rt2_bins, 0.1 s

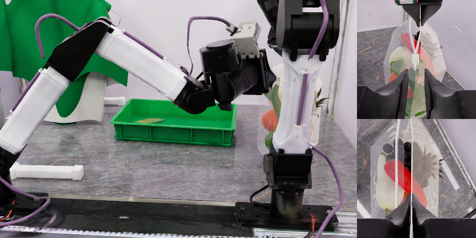R 332 -353 267, 51 -48 -72, -53 -83 18, 2. L 227 -278 247, 84 -53 14, -55 -82 17, 18. Camera -733 -149 489, 93 8 -35, 9 -100 0

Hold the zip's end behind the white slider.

0 128 128 128 128 128 128 255 128 128 128 128 128 128 194
